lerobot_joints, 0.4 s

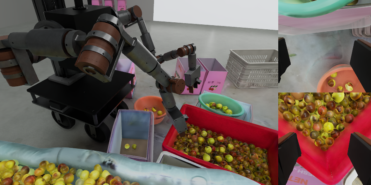R joints 6 82 123 66 -73 25 29, 674 -131 350, 33 16 -93, 62 -78 8, 52. L joints -118 -91 112 -96 -4 112 -22, 662 306 323, 21 2 -98, -22 -97 -7, 58. Torso joints 11. Base. Camera 742 -724 952, -35 75 -56, 90 43 0
{"right_j1.pos": 5.5, "right_j2.pos": 81.9, "right_j3.pos": 123.5, "right_j4.pos": 66.2, "right_j5.pos": -72.5, "right_j6.pos": 24.9, "right_j7.pos": 28.5, "right_grip.pos": 72, "left_j1.pos": -117.6, "left_j2.pos": -90.7, "left_j3.pos": 112.0, "left_j4.pos": -96.4, "left_j5.pos": -3.8, "left_j6.pos": 112.0, "left_j7.pos": -21.7, "left_grip.pos": 81, "t1.pos": 11.4, "forward.pos": 0.0, "left.pos": 0.0, "turn_left.pos": 0.0}

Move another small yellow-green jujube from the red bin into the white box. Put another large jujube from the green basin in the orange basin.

{"right_j1.pos": 3.2, "right_j2.pos": 81.9, "right_j3.pos": 124.7, "right_j4.pos": 62.4, "right_j5.pos": -73.4, "right_j6.pos": 23.7, "right_j7.pos": 24.9, "right_grip.pos": 78, "left_j1.pos": -120.4, "left_j2.pos": -90.2, "left_j3.pos": 112.0, "left_j4.pos": -92.3, "left_j5.pos": -3.4, "left_j6.pos": 110.2, "left_j7.pos": -22.0, "left_grip.pos": 80, "t1.pos": 11.4, "forward.pos": 0.0, "left.pos": 0.0, "turn_left.pos": 0.0}
